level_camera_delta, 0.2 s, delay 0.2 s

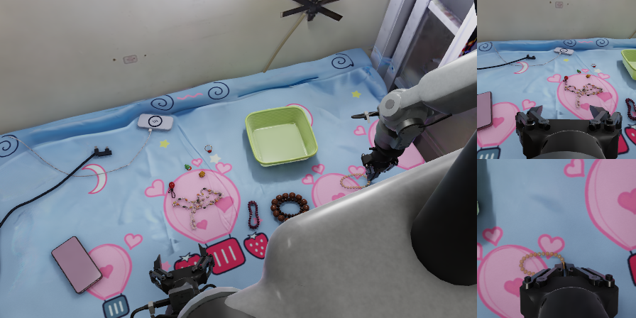R 365 1030 581, 0 100 0, 99 0 12, 6. L -131 912 330, -21 57 79, 96 -1 27, 89. Camera 1041, 0 85 53, 100 0 0

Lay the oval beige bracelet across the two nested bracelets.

R497443498500500500494
